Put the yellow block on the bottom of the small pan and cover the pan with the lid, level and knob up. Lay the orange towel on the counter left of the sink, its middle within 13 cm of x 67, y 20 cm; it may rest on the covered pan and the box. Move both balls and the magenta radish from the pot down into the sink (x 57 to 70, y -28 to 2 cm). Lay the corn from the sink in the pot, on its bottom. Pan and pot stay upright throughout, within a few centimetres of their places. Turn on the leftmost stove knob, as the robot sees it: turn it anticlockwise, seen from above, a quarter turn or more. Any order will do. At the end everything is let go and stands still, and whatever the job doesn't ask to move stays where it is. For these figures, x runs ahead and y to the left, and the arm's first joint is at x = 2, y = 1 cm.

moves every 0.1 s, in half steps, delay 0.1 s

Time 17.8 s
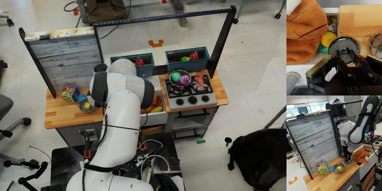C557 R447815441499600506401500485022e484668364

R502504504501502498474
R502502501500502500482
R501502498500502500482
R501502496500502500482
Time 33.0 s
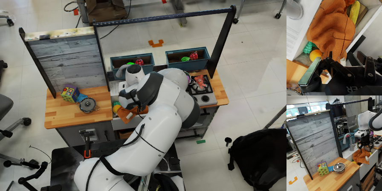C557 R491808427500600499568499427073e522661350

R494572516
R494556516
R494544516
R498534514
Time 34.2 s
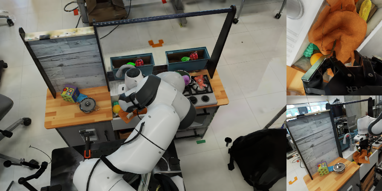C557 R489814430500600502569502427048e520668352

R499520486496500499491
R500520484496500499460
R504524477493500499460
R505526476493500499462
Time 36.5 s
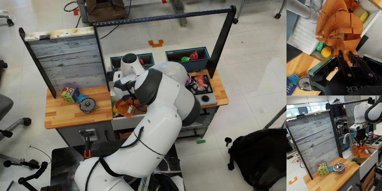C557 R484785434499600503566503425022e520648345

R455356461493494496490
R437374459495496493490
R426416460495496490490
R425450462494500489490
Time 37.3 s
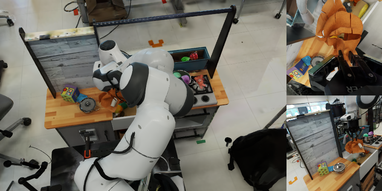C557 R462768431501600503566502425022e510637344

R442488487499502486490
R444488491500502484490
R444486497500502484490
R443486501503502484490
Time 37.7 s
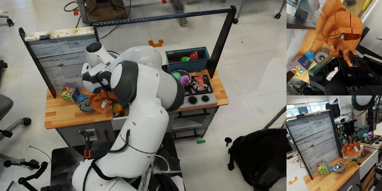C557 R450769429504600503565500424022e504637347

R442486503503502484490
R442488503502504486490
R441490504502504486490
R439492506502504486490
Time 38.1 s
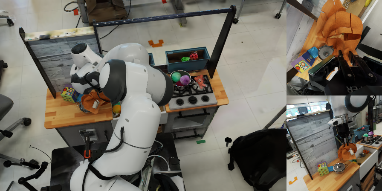C557 R437768429509599505563499423022e495637350

R437494506500502487490
R435498505502502489490
R434500506501504490490
R434502506501504490490
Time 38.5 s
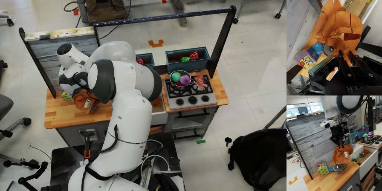C557 R427768429512599507562498422022e488639352

R434506506501504490490
R433508508502504489490
R438520507499504489490
R447530507499504489490
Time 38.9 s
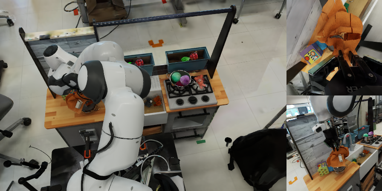C557 R416769428515598508561497421022e480642354

R467526508499502492490
R481532507498502493490
R493534508
R500534506
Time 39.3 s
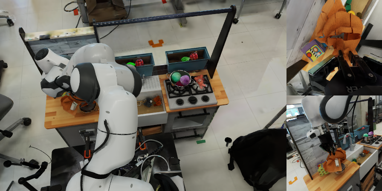C557 R410775429518598508560496420022e475647357

R502524504
R500522503
R500516503
R502516504
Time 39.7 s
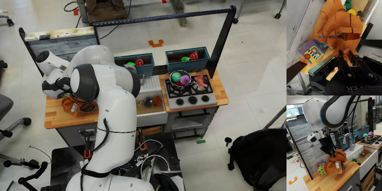C557 R410778428518598507560495420022e474649358

R503518503
R503520503
R502520501
R500516503
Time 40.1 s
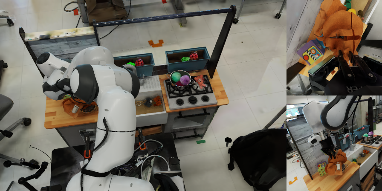C557 R411781428519598507559494420022e473651358

R499510504
R498504506
R498502506
R498500506
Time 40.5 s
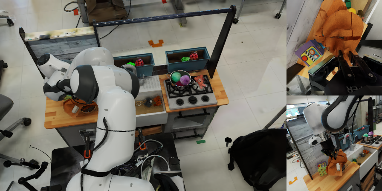C557 R411782428519598507559494420022e473652359

R499500504
hold
hold
hold
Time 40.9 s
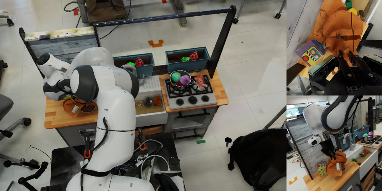C557 R410782429519598507559494420022e473652359

hold
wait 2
R500506500500498500514
R499512502500498500505
R499512502500498500505
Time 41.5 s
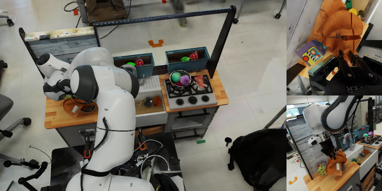C557 R410782429519598508560495420028e473652359

R499516502500500500509
R499520502498500499511
R499520502498500499508
R500524503498500499514
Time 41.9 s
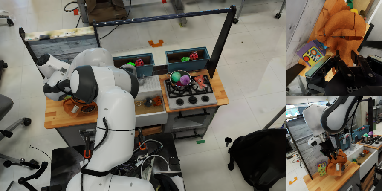C557 R410783430519598508560495420038e472653360

R500526503499500502514
R502526501499500502531
R503522500499500502521
R503518500499500502519
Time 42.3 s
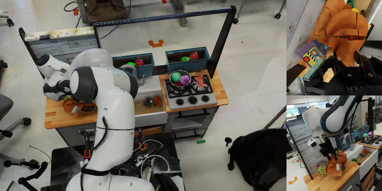C557 R409785430520598508560494420064e472655360

R503516497499500502512
R500510500
R497504500
R496500502
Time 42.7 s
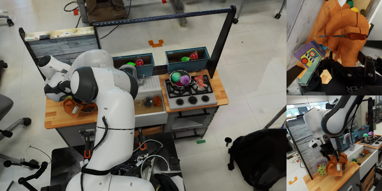C557 R410786430520598507559494420072e472656360

R496500502
hold
hold
hold
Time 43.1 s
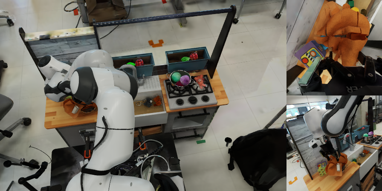C557 R410787430519598507560494420072e472656360

hold
hold
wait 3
R501492496500500500508
R502486494500500500507
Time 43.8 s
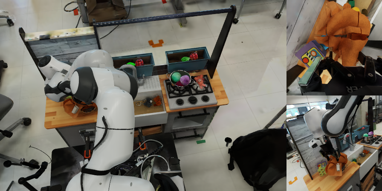C557 R409787430519598508560495420074e472656360

R504482493498500499514
R506476490498500499508
R506476490498500499507
R506476490
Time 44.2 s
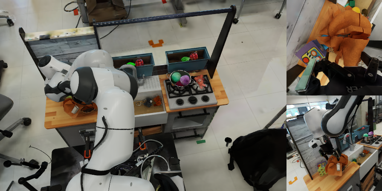C557 R409786431519598508560495420088e472656360

R506478487
R506478487
R506482487
R506486490
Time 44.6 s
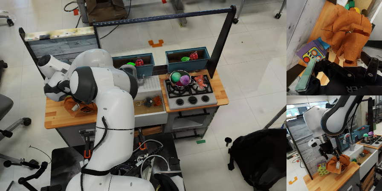C557 R409784430519598508560495420088e472654360

R508492491
R505498494
R504500495
hold
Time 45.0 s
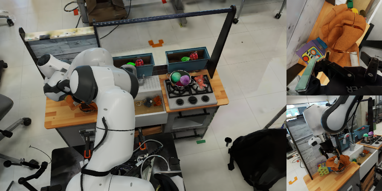C557 R410783429519598507560494420088e472653359

hold
hold
hold
R499502504
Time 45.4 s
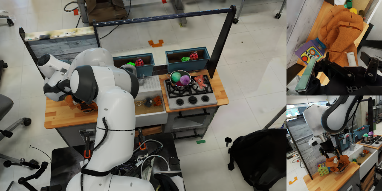C557 R410783429519598507560494420088e472653359

R499502504
R499502504
R499502504
R499502504
R499502504
R499502504
R497502503
R497504503
R499504502
R497504500
R497504500
R497504500
R500470497500500500491
R501436493500500500491
R512410489502504501494
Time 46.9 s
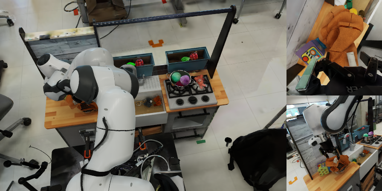C557 R409780429519598507559494420079e473650358

R527390487502508501500
R556414487502522501500
R577444484502534501500
R590476485503544503500
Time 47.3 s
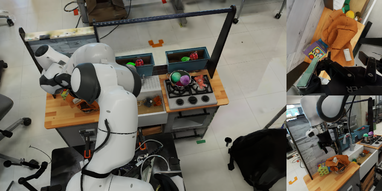C557 R414769431518598505550495414079e477645356

R591494483505550504500
R588502486505552507500
R584502491506552508500
R583498492509554508500
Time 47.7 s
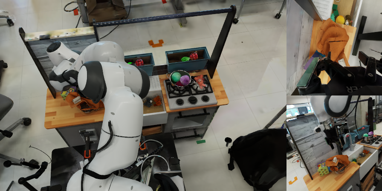C557 R425771430516599501531496405079e483643355

R582496494509554508500
R582494494509554508500
R582494494509554508500
R582494494508554507500
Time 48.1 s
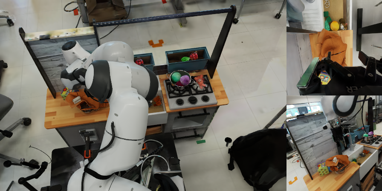C557 R437772432513599498505498400079e488641353

R583496492508554507500
R582496494509554505500
R580496493510554506500
R580496493510556506500
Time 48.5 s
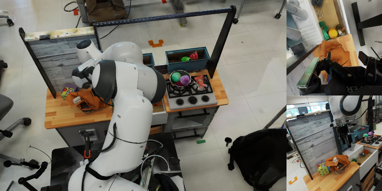C557 R450774433508600497476499403079e494640352

R580496493508556507500
R580498493508556507500
R579500494508556507500
R576506494508556507500
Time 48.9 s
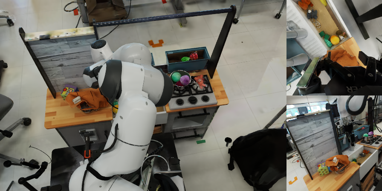C557 R460775434505600497453499412079e498639350

R575510493508556507500
R572516493509554502500
R569520493508552499500
R565526495511546491500
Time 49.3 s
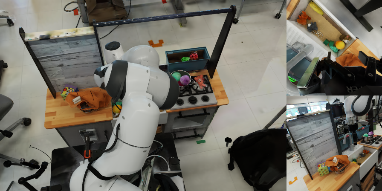C557 R473779434503600498430500429079e501640350

R561530497510540485500
R558538500511536478493
R556542503512532476493
R553546509514530475492
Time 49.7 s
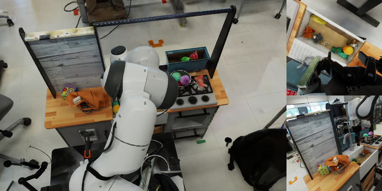C557 R482784434511599499420508441072e499641351

R554552514512530476500
R552558516512530476495
R552562519512528476500
R552564519512528476500
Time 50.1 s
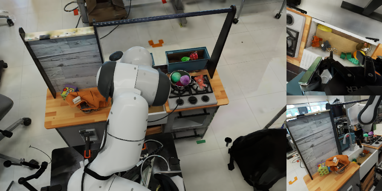C557 R490791434523597499414520454067e494645354

R551566520512528476500
R552566519512528476495
R555566519511528475495
R557566517509528474494
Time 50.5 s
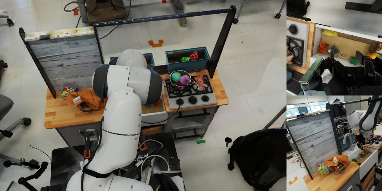C557 R497800435533594499411531467061e489652359

R558564516509528474500
R555566513508526472500
R552568510505526473500
R547572504498518475500
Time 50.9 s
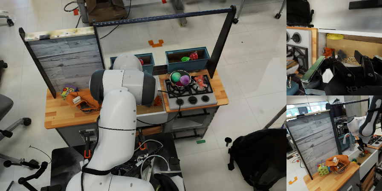C557 R504809436544590495412542479060e485662362

R543576500493514478500
R536580494487510481500
R533582489485510484500
R529578488483508486500
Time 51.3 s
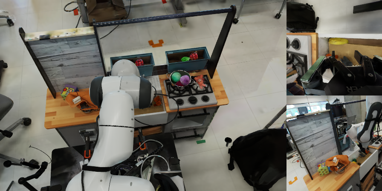C557 R509821433552584486415549481060e483676364

R525570490485504487500
R520556496489502491500
R518546497494500495500
R517536496
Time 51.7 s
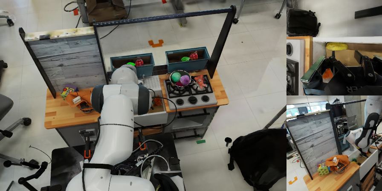C557 R511829431555581481417552480060e482686365

R518528494
R515518495
R514516493
R512516492
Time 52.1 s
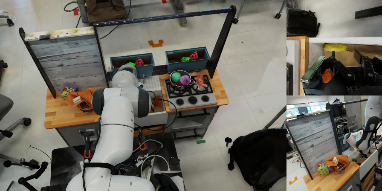C557 R512832430555581480417552480060e482689365

R513518490
R513522490
R512520492
R510516495
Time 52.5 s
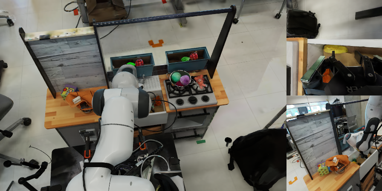C557 R512834429556580479417552480060e482690364

R510512498
R508508499
R509508502
R507506501
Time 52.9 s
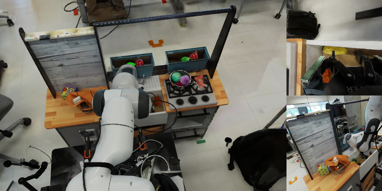C557 R513834429556580479417552480060e482691364

R503506503
R499506502
hold
hold
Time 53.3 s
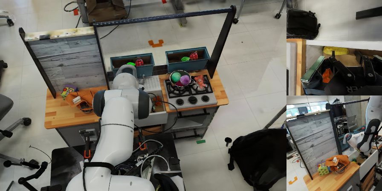C557 R514835429556581480417552480060e482692364

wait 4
R503504497
R504508495
R505514494
R505518494
